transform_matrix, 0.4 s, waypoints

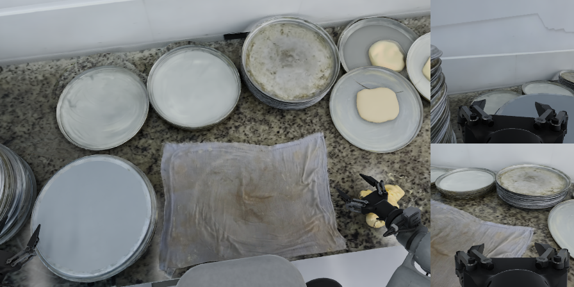R 309 -458 173, 75 32 -57, 38 -92 -1, 89. L 291 459 329, 91 -35 -23, -36 -93 -1, 89. Camera 110 -14 1284, 32 -4 -95, -13 -99 0
right matrix: 0.534 0.383 0.754 0.309 0.210 -0.924 0.321 -0.458 0.819 -0.013 -0.574 0.173; gripper: 0.089
left matrix: 0.215 -0.365 0.906 0.291 -0.094 -0.931 -0.353 0.459 0.972 -0.009 -0.234 0.329; gripper: 0.089

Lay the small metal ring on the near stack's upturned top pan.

right matrix: 0.537 0.570 0.622 0.357 0.389 -0.822 0.416 -0.459 0.748 0.019 -0.663 0.166
